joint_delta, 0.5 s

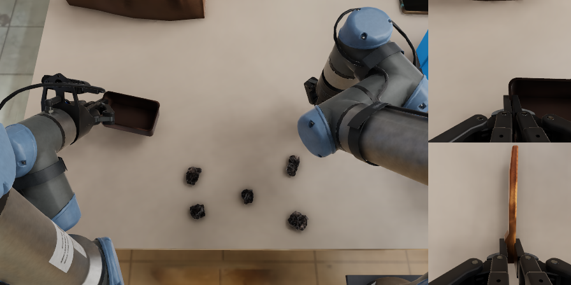R joints -59 -97 -129 -44 90 80, 428 -243 36, 0 0 -100, -76 -64 0, 9. L joints -68 -98 -159 26 64 23, 436 255 76, 68 -20 -70, -22 -97 7, 3. Camera 1 -1 854, 40 1 -92, 0 -100 0

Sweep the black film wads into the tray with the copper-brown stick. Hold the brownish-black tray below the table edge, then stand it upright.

R550597427476501309491 L109474487602806166497
